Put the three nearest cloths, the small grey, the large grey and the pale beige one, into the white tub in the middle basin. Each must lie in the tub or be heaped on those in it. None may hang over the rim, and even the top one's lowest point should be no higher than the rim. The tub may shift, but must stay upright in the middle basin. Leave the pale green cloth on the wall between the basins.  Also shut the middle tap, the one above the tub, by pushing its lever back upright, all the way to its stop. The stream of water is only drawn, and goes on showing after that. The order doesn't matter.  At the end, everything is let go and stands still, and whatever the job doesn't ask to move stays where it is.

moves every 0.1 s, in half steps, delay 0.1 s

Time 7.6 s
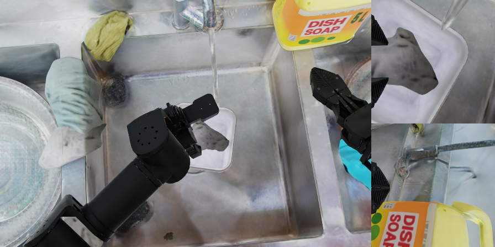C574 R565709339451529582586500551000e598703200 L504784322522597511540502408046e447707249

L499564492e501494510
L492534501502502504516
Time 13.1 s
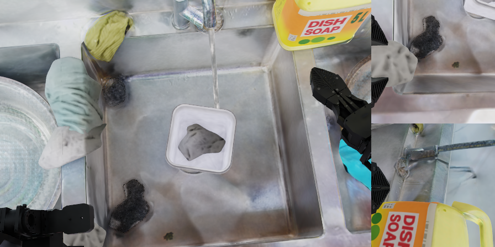C574 R565709339451529582586500551000e598703200 L442739259517599500509499400046e375677205

L553440561504496498490
L585476584504496496490e547538663
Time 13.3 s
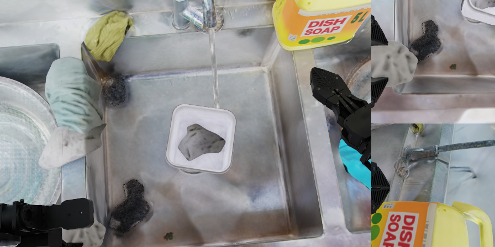C574 R565709339451529582586500551000e598703200 L445734263517598501512499401046e376679213

L601508600504496498490e567536671
L606528609504496500490e583532665
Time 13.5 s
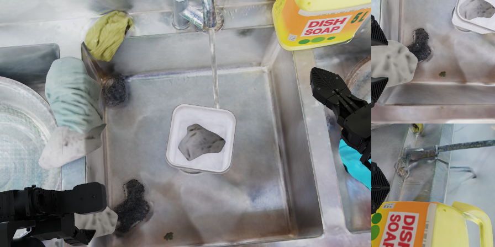C574 R565709339451529582586500551000e598703200 L454734272519598503514500401046e382683228

L602534607504496500490
L593532599504494500490
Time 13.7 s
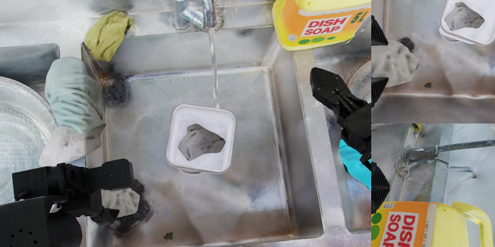C574 R565709339451529582586500551000e598703200 L466738283519598504515501401046e391687241

L590534593502494498490
L590536591502494498490
